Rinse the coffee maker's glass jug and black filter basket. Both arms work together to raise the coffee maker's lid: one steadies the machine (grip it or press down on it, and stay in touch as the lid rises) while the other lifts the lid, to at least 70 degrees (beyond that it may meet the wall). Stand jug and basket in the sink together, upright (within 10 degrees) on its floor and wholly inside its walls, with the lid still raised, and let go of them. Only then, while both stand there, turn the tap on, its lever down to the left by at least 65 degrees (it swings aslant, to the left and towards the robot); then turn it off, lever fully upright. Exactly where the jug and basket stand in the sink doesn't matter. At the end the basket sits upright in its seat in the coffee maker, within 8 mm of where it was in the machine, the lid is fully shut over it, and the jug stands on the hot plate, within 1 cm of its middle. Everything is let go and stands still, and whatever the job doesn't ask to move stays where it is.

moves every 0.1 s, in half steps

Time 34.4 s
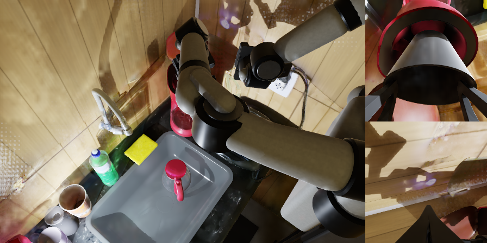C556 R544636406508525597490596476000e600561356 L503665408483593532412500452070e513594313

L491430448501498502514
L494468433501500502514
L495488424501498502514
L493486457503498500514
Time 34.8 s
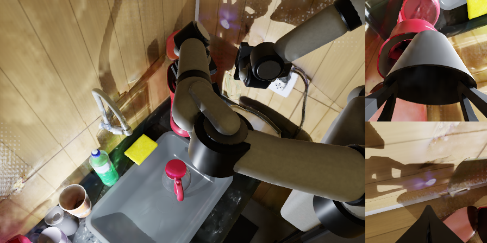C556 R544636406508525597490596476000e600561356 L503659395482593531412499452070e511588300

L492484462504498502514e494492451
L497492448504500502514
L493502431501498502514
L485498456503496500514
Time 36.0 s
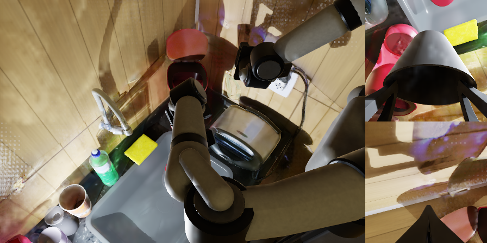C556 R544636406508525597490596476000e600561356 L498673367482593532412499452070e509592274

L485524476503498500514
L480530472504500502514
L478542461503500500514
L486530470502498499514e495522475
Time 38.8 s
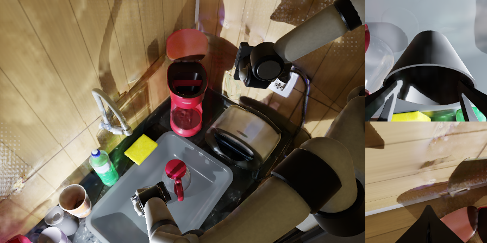C556 R544636406508525597490596476000e600561356 L469737327482594531412499452070e503626264

L481524508503500500514
L478524511504500502514
L475526507503500503514
L485524504501500502514
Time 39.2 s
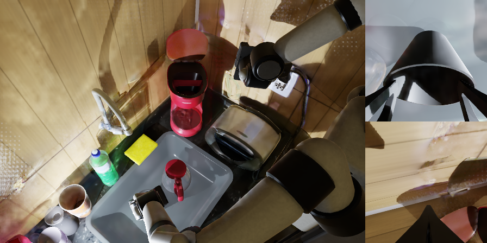C556 R544636406508525597490596476000e600561356 L466745326482594530412499452070e502632266

L486516509503500500514
L485504513504500502514
L486500511504500502514e502514499
L489502512504500502514e502514499
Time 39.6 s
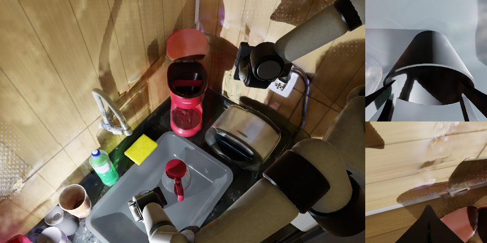C556 R544636406508525597490596476000e600561356 L464747327482593532412499452070e502635267

L495506507503500500514
L495508504500500500514
L491506505501500502514
L492502509501500502514
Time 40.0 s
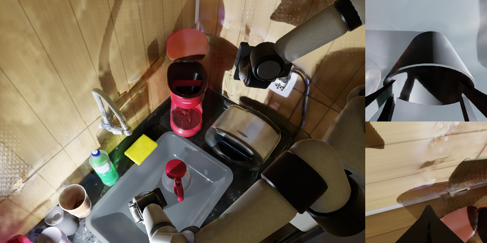C556 R544636406508525597490596476000e600561356 L464749327482593532412500452070e502637268

L494502508501500502514
L495500507501500502514
L495500504500498500514
L495500504500498500514
L495500504501498502514
L495500504501500502514
L497500503500500500514
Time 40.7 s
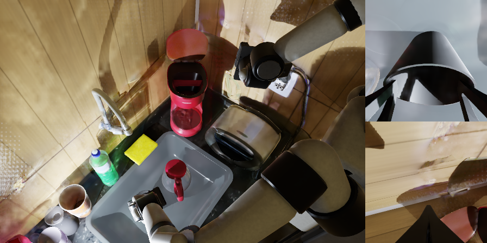C556 R544636406508525597490596476000e600561356 L464749327482593532412500452070e502637268

L497500503500498500514
L500500500500500500514
L500500500500500500514
L500500500500500500496
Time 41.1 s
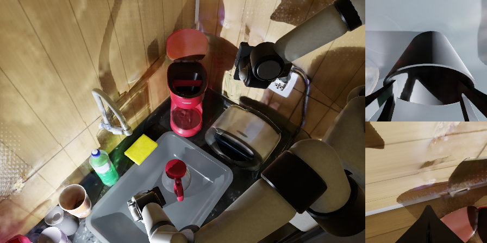C556 R544636406508525597490596476000e600561356 L464749328482593532412499452070e502637268

hold
hold
L497496500
L497496500
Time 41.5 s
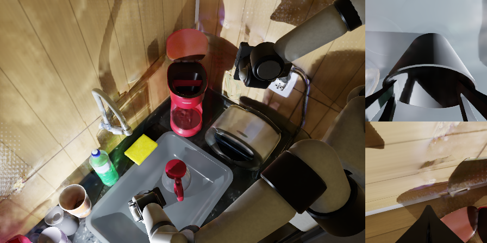C556 R544636406508525597490596476000e600561356 L464750328482593532412500452067e502637268

L496496501
L498466501
L498434501
L498402517508494506500
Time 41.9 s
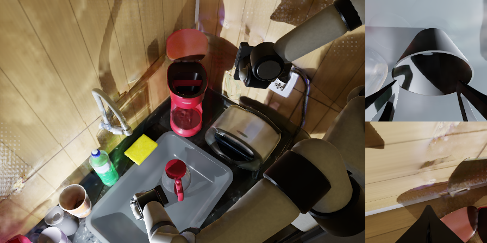C556 R544636406508525597490596476000e600561356 L466746328484593532412501453067e502634266

L498388530516486513500
L509386542522482518500
L517394543524480519500
L513400541525478518500e520464452
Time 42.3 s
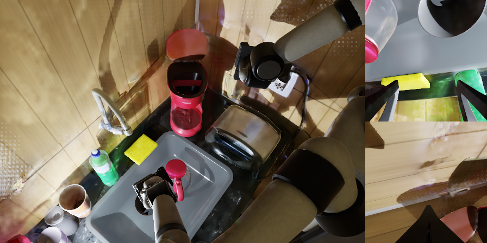C556 R544636406508525597490596476000e600561356 L469721338467584543419499441067e505620257

L506402542525478518500e520474458
L493412536525476518500
L495422532524476517500
L490424532525478518491
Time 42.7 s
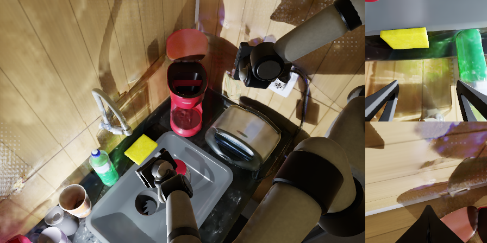C556 R544636406508525597490596476000e600561356 L468706345451571550429500430067e508617252

L485424533525478518491
L478426531524476519490
L478428533524478519495
L482430535525478518492
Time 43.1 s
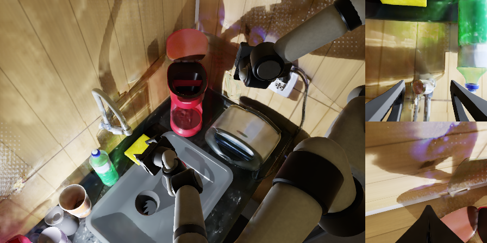C556 R544636406508525597490596476000e600561356 L464689352432552551443505418051e508617251

L482428538525478518495
L485430538527480517492
L485430538527480517495e489538514
L485434535524480517493e487538516
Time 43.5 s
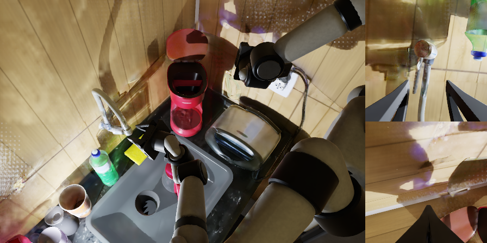C556 R544636406508525597490596476000e600561356 L459675359418533546456513411041e506621254

L491446530521484514495
L498474517511492507500
L498492507
hold
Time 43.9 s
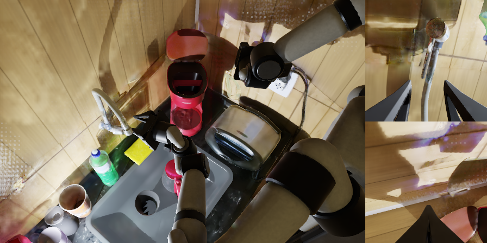C556 R544636406508525597490596476000e600561356 L459670362414527544459518410038e505625257

hold
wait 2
L475504513
L450512528
L447514530503500500495
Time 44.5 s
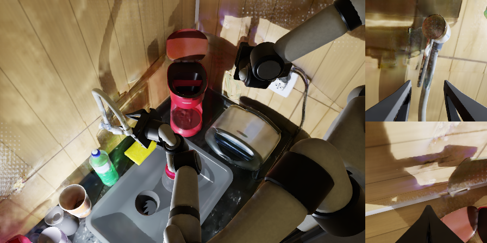C556 R544636406508525597490596476000e600561356 L452671365413525543461518410037e504627259

L463516528503502497495
L485514507515498490493
L497506487524494485500
L504506476530494483489
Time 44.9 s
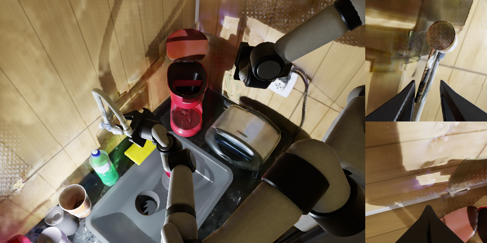C556 R544636406508525597490596476000e600561356 L449673366414526544464532412026e503632261

L500508472530492483491e511526476
L496512470530490483492e511530476
L497520468532490482500
L500522472532490482500
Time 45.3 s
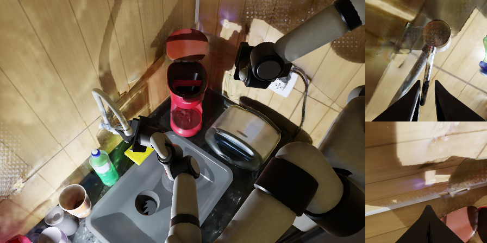C556 R544636406508525597490596476000e600561356 L448674361414525544475555420017e505637257

L501522476530490483500
L500518482530492483500
L500520482532492482500
L500520484533492483500
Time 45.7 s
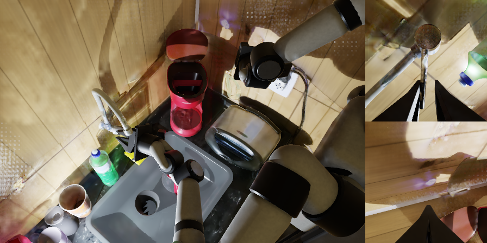C556 R544636406508525597490596476000e600561356 L448678357414526544488574434017e506642255

L501522486530490483500
L502516493518494490500
L504514499516496492500
L502514496520496489500
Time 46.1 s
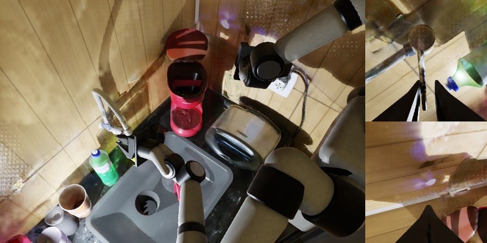C556 R544636406508525597490596476000e600561356 L448681355414526544497584445017e508647255

L502516496521496488500
L503512497512498493500
L503512497512496493500
L500510497518494490500
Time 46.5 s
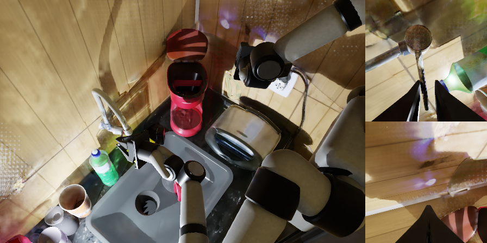C556 R544636406508525597490596476000e600561356 L447683354414526544504589454017e509650255

L502510499516496492500
L504508499507500496500
L504502502
L504500502
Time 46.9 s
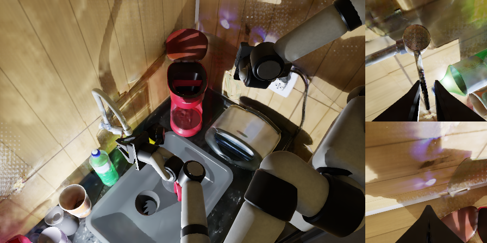C556 R544636406508525597490596476000e600561356 L447684354414526544506591459017e510653255

hold
hold
hold
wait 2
L500492503491502505500
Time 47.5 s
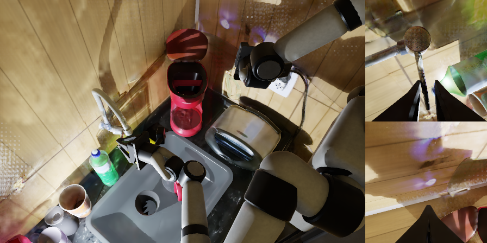C556 R544636406508525597490596476000e600561356 L448684354414526545506591459017e510652255

L501486504482504510500
L498476507473508514500
L494472505468508518500
L494468508467510519500
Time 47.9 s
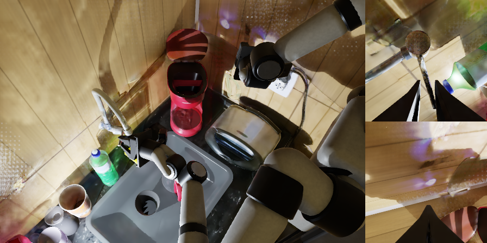C556 R544636406508525597490596476000e600561356 L449682355415528544496581442017e508646255

L492466512468510521500
L491466515470508520500
L494470515470508520500
L494472518468510521500
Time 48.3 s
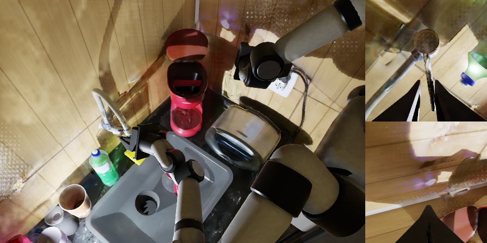C556 R544636406508525597490596476000e600561356 L449677358415527545482565426017e506640256

L494474518467510519500
L495476519468508518500
L495476522470508520500
L493480523470508520500
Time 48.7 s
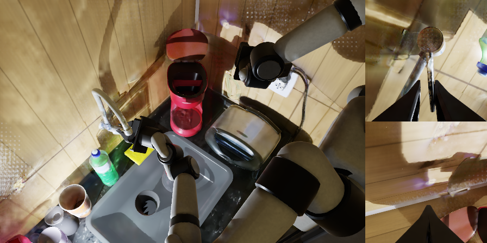C556 R544636406508525597490596476000e600561356 L449675362414527544470544415017e504635258

L496482527470510520500
L497484528471510518500e495498512
L497488525474508516500e495502512
L498492520483504511500
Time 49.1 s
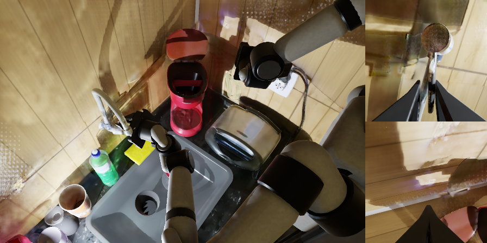C556 R544636406508525597490596476000e600561356 L448673366414527544462523411017e503633260

L500492518486504509500
L500494518485506510500
L500494516488504507500
L499496514488504507500
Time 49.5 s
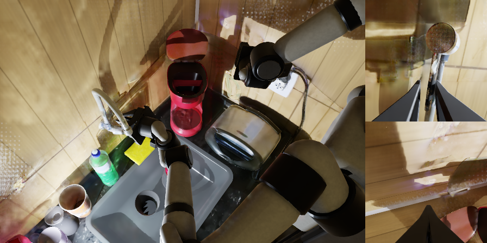C556 R544636406508525597490596476000e600561356 L448673369414527544458512410017e503633262

L500496516485504510500
L500496513491502508500
L500494510
L502494509
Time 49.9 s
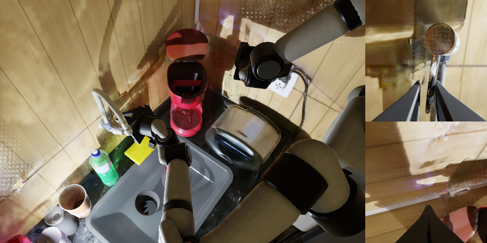C556 R544636406508525597490596476000e600561356 L448674370414527543457506410017e502632263

L502494509
L502494509
L504494507
L502494506
L502494506
L502494506
L504494505
L504494505
L502494506
L502494506
L503496503
L504496505
L504494505
L503496503
L503496503
L506494495509500495508
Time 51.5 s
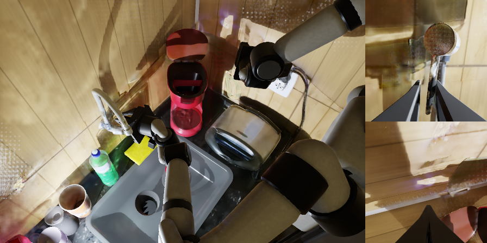C556 R544636406508525597490596476000e600561356 L448673370414526543457506410019e502632263

L509492485516496492508
L533498468511498491518
L550508454498502494514
L549514447492500494508
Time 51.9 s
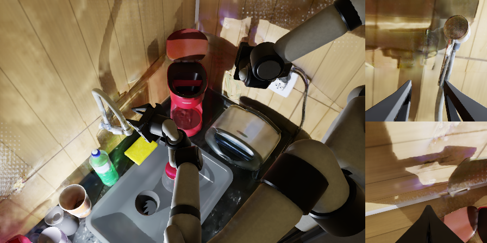C556 R544636406508525597490596476000e600561356 L458670368417527549453515413038e504629258

L521540437481502490500
L508564437475510485500
L498552453480506488500
L498554453480506488500
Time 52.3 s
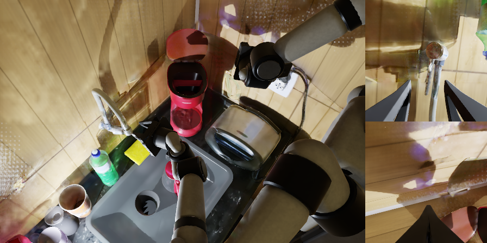C556 R544636406508525597490596476000e600561356 L463677362424538552447509416038e506623253

L507564455476514483500
L504576442471514480500
L503576441472514482500
L502576439472514482500
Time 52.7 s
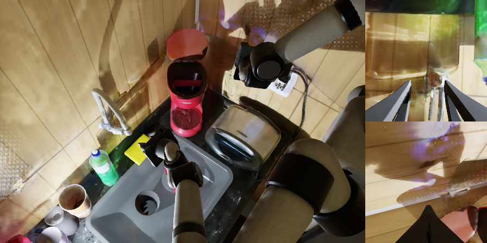C556 R544636406508525597490596476000e600561356 L467689356438555556435504424038e508620250

L503580438471514480500
L502578439472514482500
L499576439473512483500
L492554449481506490500
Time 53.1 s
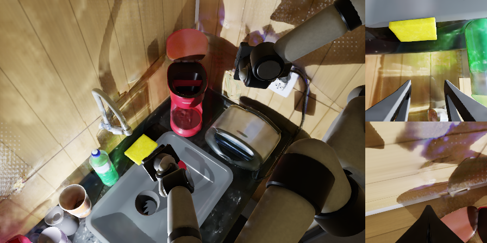C556 R544636406508525597490596476000e600561356 L470702349453571552426501432038e508619250

L489554449481506490500
L494566445479510486500
L489564445480506488500
L487562446482504491500
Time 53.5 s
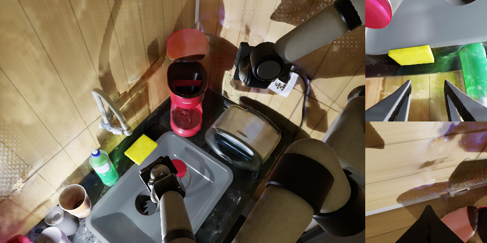C556 R544636406508525597490596476000e600561356 L471712342463580548421500439038e507620251

L487568443481508490500
L484576436480508488500
L481574436481506490500e497538500
L486568442482504491500e499540498
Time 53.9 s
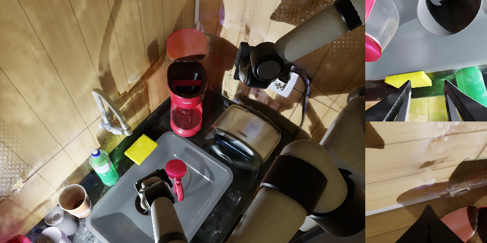C556 R544636406508525597490596476000e600561356 L468723335472586543416499446038e506626252

L493566444484502490500
L497558446484502490500
L492546455488502495500
L490534462491500495500
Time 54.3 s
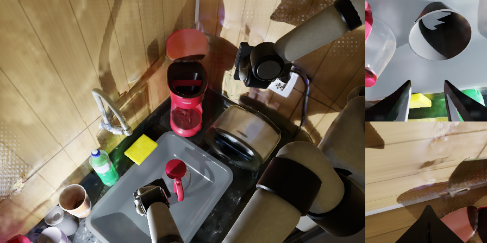C556 R544636406508525597490596476000e600561356 L468731330479590538413500451038e506631254

L488530463492498496500
L491528464492498496500
L492526465492498496500
L492524468492498499500
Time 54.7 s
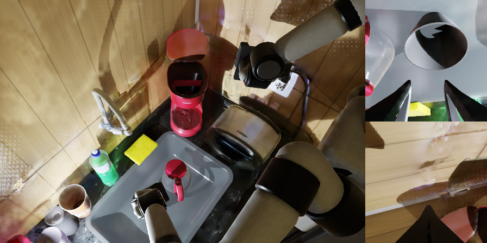C556 R544636406508525597490596476000e600561356 L468735328481591536412500452038e505632255

L491522466492498499500
L492522465492498496500
L491520466493496498500
L493514472494496499500
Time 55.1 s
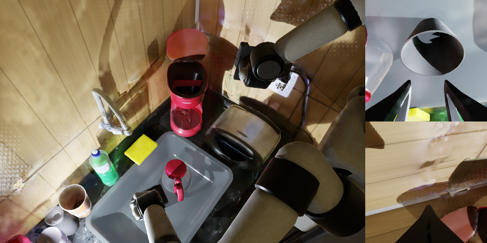C556 R544636406508525597490596476000e600561356 L467736326482592534411501453038e505634255

L494512474494496499500
L494512474494496499500
L493510475494494499500
L491510474496494498500
L494508479
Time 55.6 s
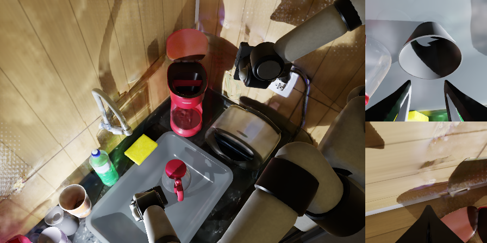C556 R544636406508525597490596476000e600561356 L467737325483593533412500453038e505634255

L496504485
L499500493
hold
hold
